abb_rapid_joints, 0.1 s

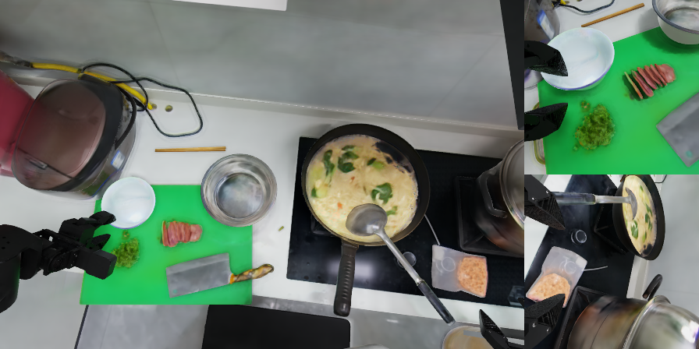R joints 32 -7 -59 -138 -1 43 78, 264 -446 189, 74 31 -59, 37 -93 -2, 92. L joints -13 113 -56 -113 2 -4 -15, 333 502 104, 39 -10 -92, -88 24 -40, 41. Camera 204 78 1021, 34 4 -94, 12 -99 0
T_ROB_R: MoveAbsJ [32.2,-7.3,-59.5,-138.5,-1.3,43.1,78.0], vmax, fine, tool0;
T_ROB_R: g_MoveTo 92.4;
T_ROB_L: MoveAbsJ [-13.1,113.4,-56.5,-113.3,1.8,-4.2,-15.0], vmax, fine, tool0;
T_ROB_L: g_MoveTo 41.0;

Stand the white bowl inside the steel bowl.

T_ROB_L: MoveAbsJ [-11.9,108.1,-54.9,-110.5,-0.1,-2.7,-16.2], vmax, fine, tool0;
T_ROB_L: g_MoveTo 28.4;
